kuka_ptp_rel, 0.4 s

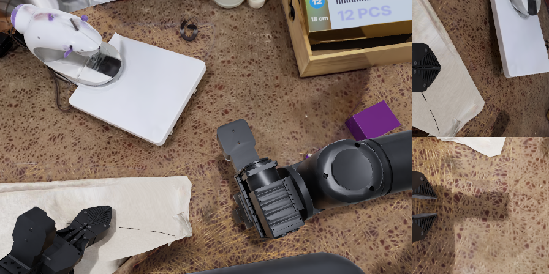R joints -57 -51 90 -142 -141 9 -89, 195 -100 45, 0 0 -100, 22 -98 0, 25. L joints 59 39 23 -161 23 54 -20, 234 181 52, 48 -43 -76, -67 -75 0, 0. Camera 146 0 763, 28 -5 -96, -16 -99 0

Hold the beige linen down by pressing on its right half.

R: PTP_REL {A1 0.07, A2 -0.23, A3 0.61, A4 0.36, A5 0.79, A6 0.38, A7 0.78}
R: GRIP(24.0)
L: PTP_REL {A1 -0.12, A2 0.32, A3 -1.07, A4 1.06, A5 -0.56, A6 -1.10, A7 0.39}
